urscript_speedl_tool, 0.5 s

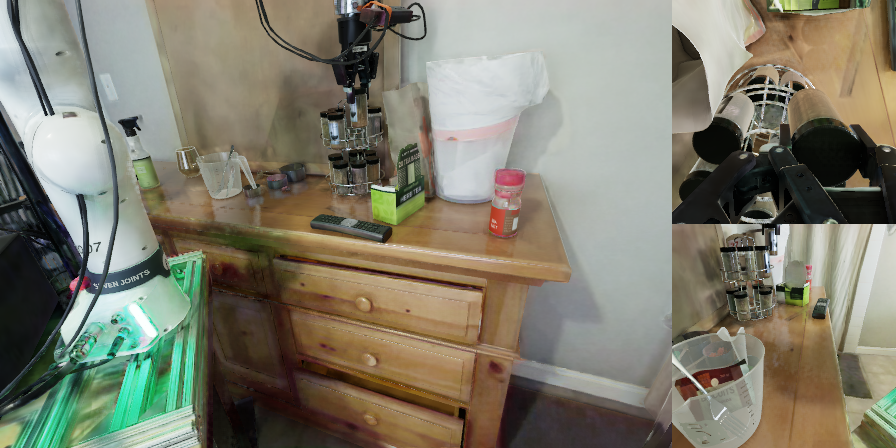R 45 86 845, -3 100 7, -71 3 -71, 45. Camera 360, -4 45 89, 100 10 0

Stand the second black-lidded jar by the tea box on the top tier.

speedl(in_tool([-0.029, -0.018, 0.023, -0.01, 0.00, 0.00]), a=5)
rq_move(241)
